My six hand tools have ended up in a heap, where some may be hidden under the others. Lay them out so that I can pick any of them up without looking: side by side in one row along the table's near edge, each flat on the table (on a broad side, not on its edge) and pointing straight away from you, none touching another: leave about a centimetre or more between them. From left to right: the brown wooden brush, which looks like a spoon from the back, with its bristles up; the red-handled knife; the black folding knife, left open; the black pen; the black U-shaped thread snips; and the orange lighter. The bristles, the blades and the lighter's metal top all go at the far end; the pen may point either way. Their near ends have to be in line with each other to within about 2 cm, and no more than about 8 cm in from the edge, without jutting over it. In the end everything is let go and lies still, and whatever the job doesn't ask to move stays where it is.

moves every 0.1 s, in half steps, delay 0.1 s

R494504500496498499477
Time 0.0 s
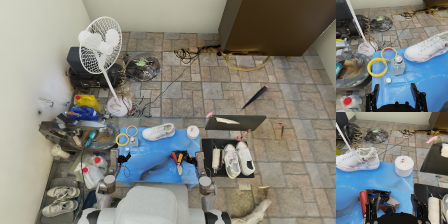C564 R551805326488558581599501513070e562754193 L434805329513558580599499485071e416753196

R490508499492496498477
R475514501485494495485
R464520502477490493500
R457518506473488492500
R455520505474488490500
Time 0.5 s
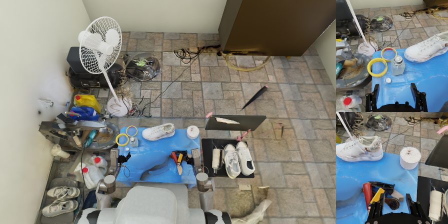C564 R546810324487570570598500518048e563757199 L434805329513558580599499485071e416753196

R452520507474486490500
R453526505471486492500
R454522509471486492500
R454526507475486493500
R472510511485492494500
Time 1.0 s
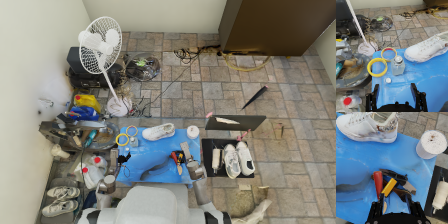C564 R534818323487588546596499530048e562763215 L434805329513558580599499485071e416753196

R476512505483494493500e356514522
R467518499475494493500e330512531
R460524493468494495500e345506544
R458526488468494497500e375500551
R458524488470496497500e404498549
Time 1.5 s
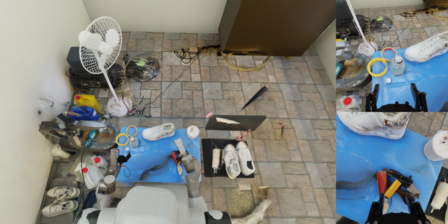C564 R530821325490593537593496536048e548766222 L434805329513558580599499485071e416753196

R462516493478496498500e435496543
R472508502487496500500
R485508502490498499500
R491504502
R489504501496498499500
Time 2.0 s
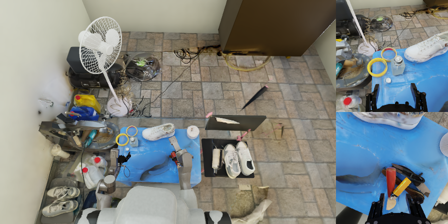C564 R524824324491597522592500540048e535765230 L434805329513558580599499485071e416753196

R490508499492496498500
R490506499494498498500
R495500503
hold
hold
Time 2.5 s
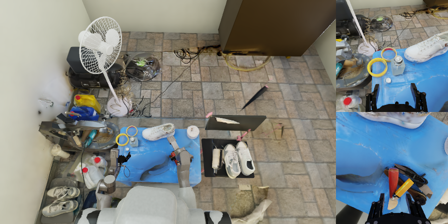C564 R523825324492598518591500541048e534765233 L434805329513558580599499485071e416753196

hold
R500500500503502503486
R502502501505506506486
R506502500511512512491
R508502502515516519500
R511506499517520522500
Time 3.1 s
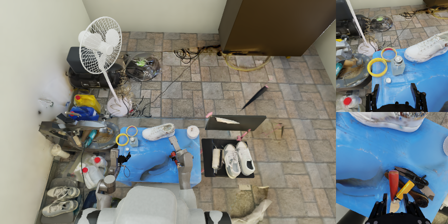C564 R522825325486596524593504537034e534765229 L434805329513558580599499485071e416753196

R513506500517522522500
R515508498515524521500
R517508499513526520500
R519508499507528519500
R521508500504530516500
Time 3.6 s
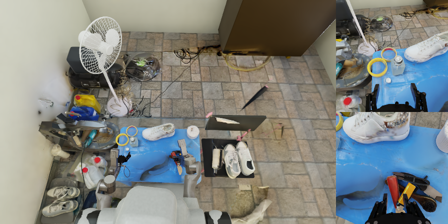C564 R524826326474588541596520518034e534764220 L434805329513558580599499485071e416753196

R518506501497530510500
R518508501489530503500
R515506505482528497500
R511504505481526494500
R508502507479524492500
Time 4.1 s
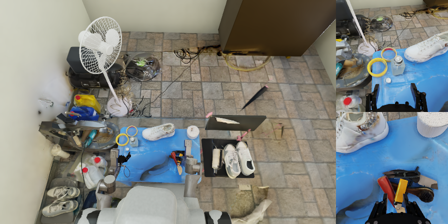C564 R529829325483590539597523490034e535764221 L434805329513558580599499485071e416753196

R510504503475522486500
R517506499470522481500e536512563
R513504500468522480500e501504569
R510502501475518484500e488500557
R501498504484512491500e486498542
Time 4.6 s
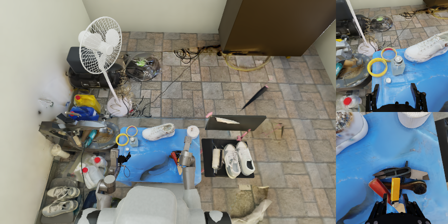C564 R532830326498597524595509470034e539766230 L434805329513558580599499485071e416753196

R497498503494504498500
hold
hold
hold
hold
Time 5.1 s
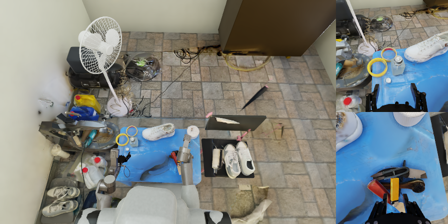C564 R532830326501598519594505467034e538766235 L434805329513558580599499485071e416753196

hold
hold
hold
hold
R500508500
R501516502
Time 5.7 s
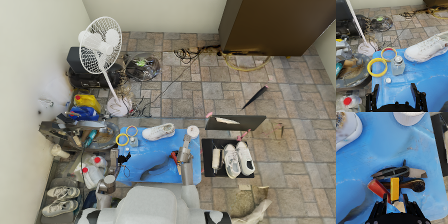C564 R531830326501598519594506466034e539766235 L434805329513558580599499485071e416753196

R501530502498502499500
R503538505e547504516
R503540505e557504519
R510538503
R503532505
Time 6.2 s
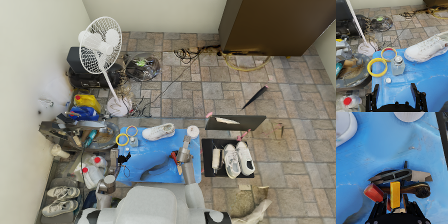C564 R531838327501598519593506465034e547767237 L434805329513558580599499485071e416753196

R503528505
R503522505e538498519
R503516503e541498518
R510510503499498496494
R503504503499500498494
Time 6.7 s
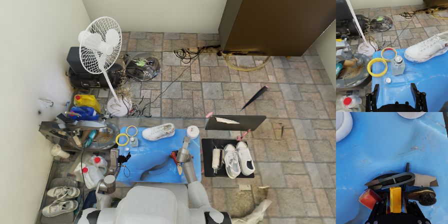C564 R532844328501598519594506465033e553766240 L434805329513558580599499485071e416753196

R502504501500500500469
R500504500500500500471e512498503
R501502498500500500477e512498503
R501502498498500499478
R501502498498500499478
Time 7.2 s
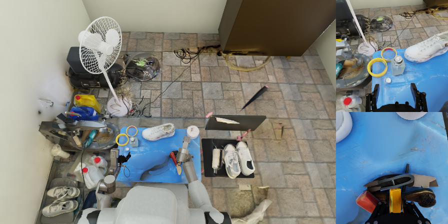C564 R532844328501598519594505465024e555766241 L434805329513558580599499485071e416753196

R501496498
R501492498
R499474502
R497458503
R494446505e511500497
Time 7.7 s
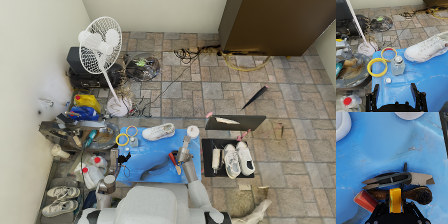C564 R532841328502598517594504465024e554766241 L434805329513558580599499485071e416753196

R495444503e515500500
R502456507
R498468506
R497482503
R495492503e514498502
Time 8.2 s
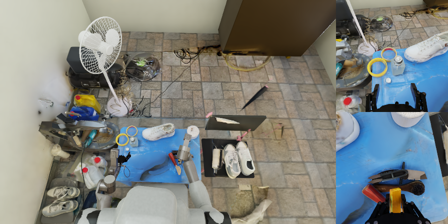C564 R532831328502598518594504465024e555766241 L434805329513558580599499485071e416753196

Re516498503
R501496502
hold
hold
hold
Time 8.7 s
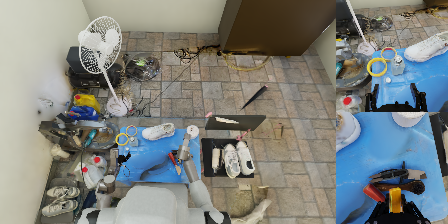C564 R532831328502598518594505465024e556766241 L434805329513558580599499485071e416753196

hold
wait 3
R500500500501476496490
R500500500500452492490
R504500501500432487490
R505500504499420483490e601464555
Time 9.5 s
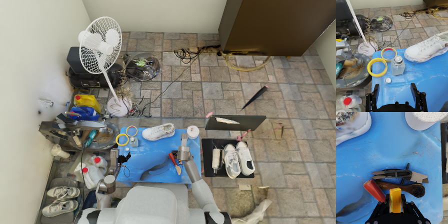C564 R531831328500598518599502489024e563764245 L434805329513558580599499485071e416753196

R510500503500410479490e642424598
R517500505500402477490
R526496510501398475490
R520492510501396475490e565364625
R516494509501390475490e538354626
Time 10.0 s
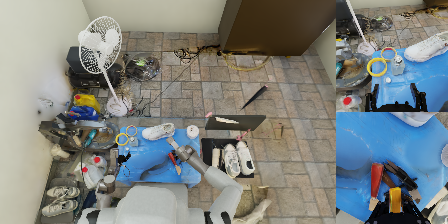C564 R529831327499599517576490565024e588745267 L434805329513558580599499485071e416753196

R524492511503386474490e512356614
R528492512502386473490e491372595
R523490513501394475490
R512490516502398478490
R509494511502400478490
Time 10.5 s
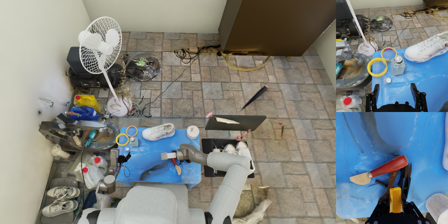C564 R531831327499599516495484599024e589717289 L434805329513558580599499485071e416753196

R510496509502406480490
R510496509501410482490e480472517
R508498509501424484490e492490506
R503500503500438487490
R499502496497464495490
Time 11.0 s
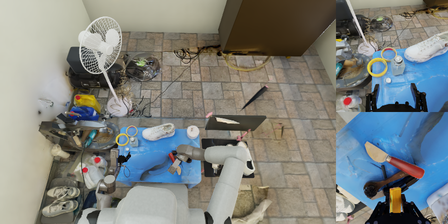C564 R532831327501599517418491556024e583706296 L434805329513558580599499485071e416753196

R496504491496484501490e516516488
R488510471490484507490e527528479
R479516450484482512490
R477518443482478511490
R476518441480474511490
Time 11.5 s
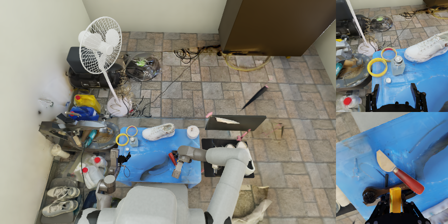C564 R528833320493600507408491538024e585709294 L434805329513558580599499485071e416753196

R478520439478472510490e503532488
R478520441479472508490e501540488
R476522441477476508490
R474520440477476508490
R475524449479476506490
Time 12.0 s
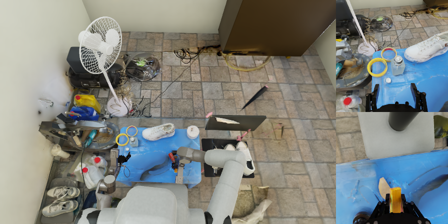C564 R522837303485598483402488516024e584715293 L434805329513558580599499485071e416753196

R482526455482480503490
R491520474489488501490e485530495
R496524486496494501490e492532491
R496530493498498499490
R496528493496498499490
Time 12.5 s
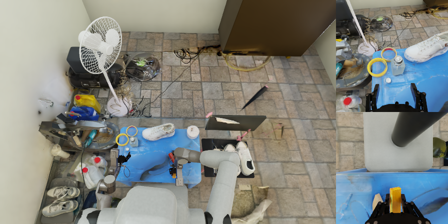C564 R519842296485595471401486505024e579721294 L434805329513558580599499485071e416753196

R497518497
R500516500
R500516500
R500518500
R502518501
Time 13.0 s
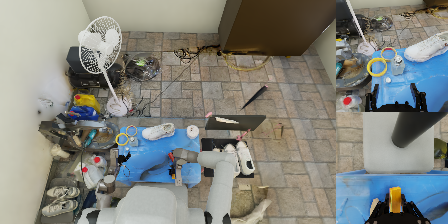C564 R518847295486594469401486505024e576725293 L434805329513558580599499485071e416753196

R502514501
R502512499
R500510500e500514494
R500508500500498500514
R500504500500500500512
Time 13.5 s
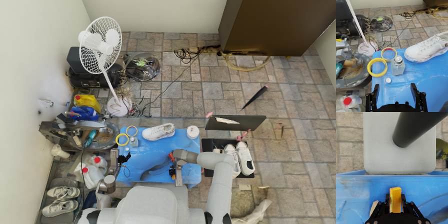C564 R518850294486594469401487504024e574727293 L434805329513558580599499485071e416753196

R502502501500500500509
hold
hold
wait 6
R501492502
R503484505
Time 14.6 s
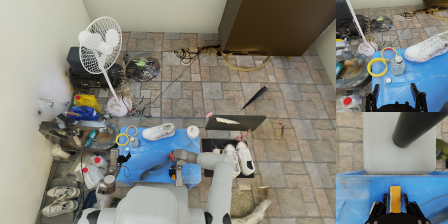C564 R518850295486594469401486504034e575727293 L434805329513558580599499485071e416753196

R502460515502496499500
R500442521504494499500
R494442542509486498519
R494452557512478495519
R489462568516470494512
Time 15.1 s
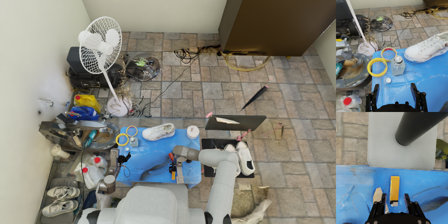C564 R519840300490595472401489496045e577721295 L434805329513558580599499485071e416753196

R489470572519468493500
R492482548514480496500
R493484544511482497500e488494507
R496484549513476498500e486494506
R488484547513480500500
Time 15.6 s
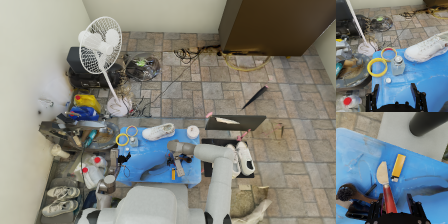C564 R518834315499599483404495472052e571716299 L434805329513558580599499485071e416753196

R491484537509484498500
R494486534509486498500
R495488530509488498500
R498492522506490500500
R497494518504492499500
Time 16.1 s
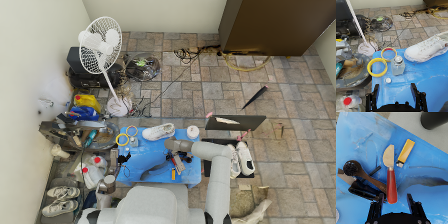C564 R516831323502600492409498459052e568714300 L434805329513558580599499485071e416753196

R498494514502494499500
R496494513502492499500
R500494515504492499500
R498494514504494499500
R499496510502496499500
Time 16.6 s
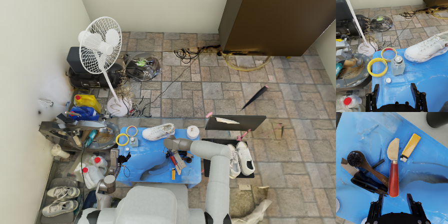C564 R516830327503600495411500454052e567713301 L434805329513558580599499485071e416753196

R498498506
hold
hold
hold
R499502496504500495500
R498504493505500491500
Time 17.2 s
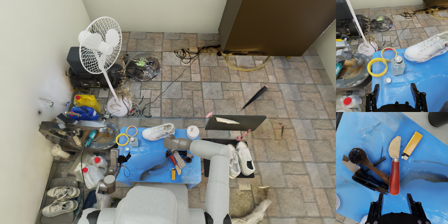C564 R516829329504600497412502453052e565713301 L434805329513558580599499485071e416753196

R491510483508502481500
R492514479510504472500
R486518471511504468500
R486518475514506467500
R490528476510504472500
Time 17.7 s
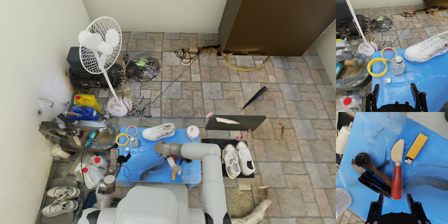C564 R515832325527596506413527458052e555716302 L434805329513558580599499485071e416753196

R497536480509502478500
R509542490504502487500e473546479
R514544494e491544481
R517540499
R515536498
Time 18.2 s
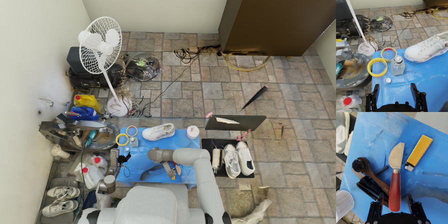C564 R516840324540591511418541461052e545725298 L434805329513558580599499485071e416753196

R513528500
R511524497
R507514498501500498480e505520489
R502508499501500498480e507518490
R498506493499502502488
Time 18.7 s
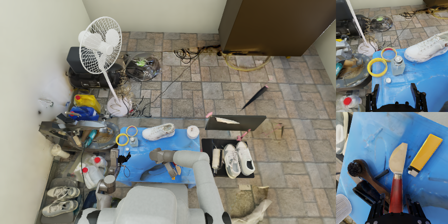C564 R519846324540591511418541461040e545730296 L434805329513558580599499485071e416753196

R501502496
R501500498500500500467
R498500499500500500467
R498500499500500500474
R500500500500502500474
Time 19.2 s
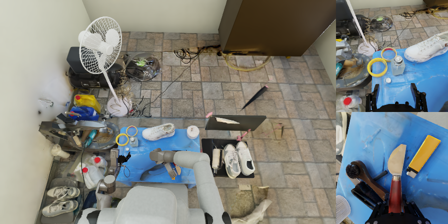C564 R519846324540591510417541461027e546731295 L434805329513558580599499485071e416753196

R500500500500500500474
R500494500
R500488500
R502468501
R499450502
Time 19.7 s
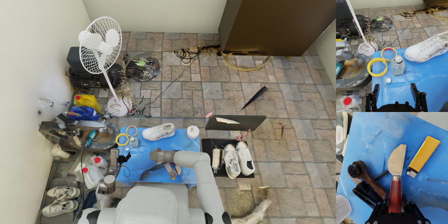C564 R519845323540591510418541461027e547730296 L434805329513558580599499485071e416753196

R499434504
R499428504
R498444506
R498464506e499458516
R499484502e492470512
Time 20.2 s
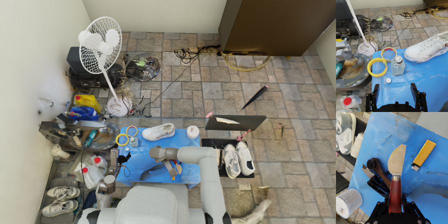C564 R519831323540591510417540461027e552721300 L434805329513558580599499485071e416753196

R502490507
hold
hold
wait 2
R497502497500506500490
R495502496498512499490
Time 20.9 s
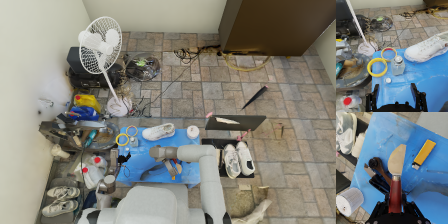C564 R519829323540591510417541462027e551718301 L434805329513558580599499485071e416753196

R490502497498522499490
R487504496498532499490e471498500
R483506493498536501490e466498501
R485502500498536499490
R485502500499538498490
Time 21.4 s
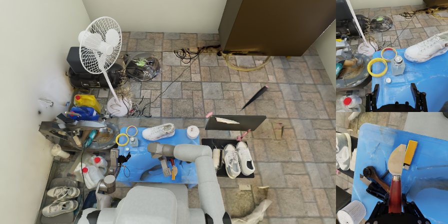C564 R516830321541591499411540479027e547719301 L434805329513558580599499485071e416753196

R481506494498540499490
R479506492498540501490
R483506493498538499490e476506495
R483506493498538499490e476502497
R484504497502538499490
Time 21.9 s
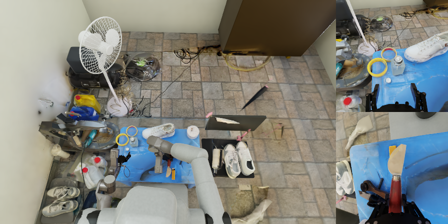C564 R511831319537591481410540514027e541722299 L434805329513558580599499485071e416753196

R487504496502538499490
R482504491500538500490
R481506492502540499490
R481506492502540499490
R482504491502538501490
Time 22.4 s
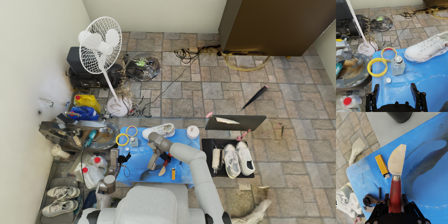C564 R507832318530591471421541546027e540724298 L434805329513558580599499485071e416753196

R483504493502538501490
R483506493502538501490e503496503
R481506492504538499490e507494504
R490504499507536496490
R483504493506538500490
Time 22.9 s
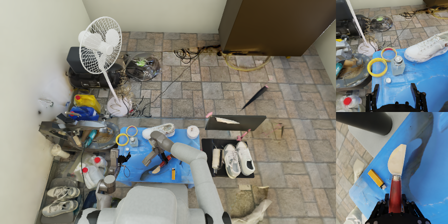C564 R503833316520592465440539570027e540725298 L434805329513558580599499485071e416753196

R482504491506538500490
R482504489506538500490
R482504491506536500490
R482504491506536502490
R480504490506538502490
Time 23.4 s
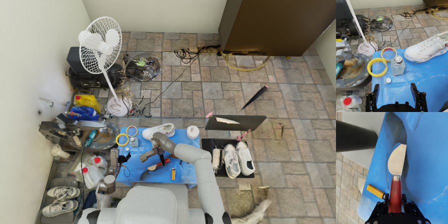C564 R498834315508594467472534590027e547726298 L434805329513558580599499485071e416753196

R482504489506538500490
R482504489508536500490
R481504488508536500490
R481504488508538500490
R479504487508538502490
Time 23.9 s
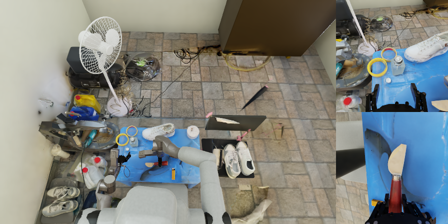C564 R494835313499597475505525597027e554731295 L434805329513558580599499485071e416753196

R479506486506538502490
R481506486506538502490
R479506486506536502490
R478506483506538502490
R476506483506538502490
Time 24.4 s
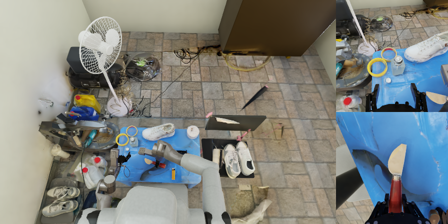C564 R490836313493598484534517592027e559741287 L434805329513558580599499485071e416753196

R486504492509538498490
R488504492509540498490
R483506487508540500490
R480508482506538502490
R477508479505538504490e492536456
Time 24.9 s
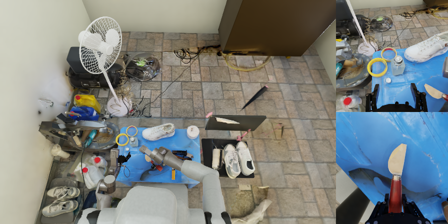C564 R486837311490599497566509574027e560749279 L434805329513558580599499485071e416753196

R476506483505540504490e494522471
R484504489507538498490
R481504488506538500490
R475504484503538503490
R479506486504538501490e483514478
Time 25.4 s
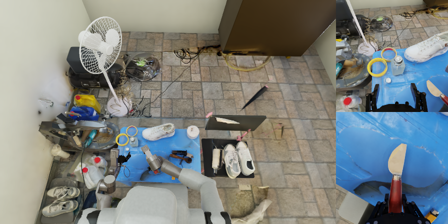C564 R481839309490599508588505547027e557757269 L434805329513558580599499485071e416753196

R479506487504538501490e480512482
R481506488504536501490
R482506489504538501490
R484510489504536499490
R484512489504534499490
